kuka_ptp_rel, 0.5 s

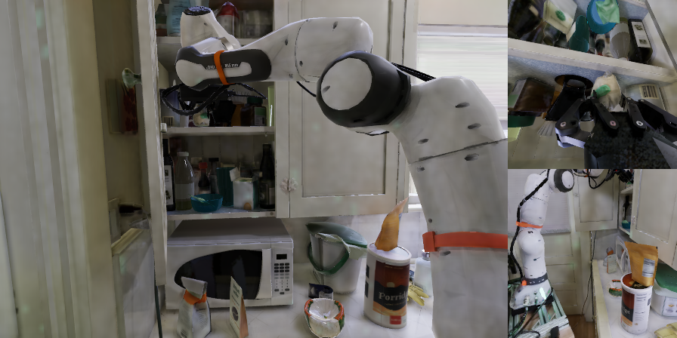R joints 5 18 15 -59 -36 118 38, 776 117 699, 72 -25 -65, 29 96 -6, 49. Camera -80 413 598, 85 -51 -10, -52 -86 -1

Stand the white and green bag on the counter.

PTP_REL {A1 0.21, A2 -0.19, A3 -0.05, A4 0.37, A5 0.09, A6 -0.56, A7 -0.18}
GRIP(9.4)
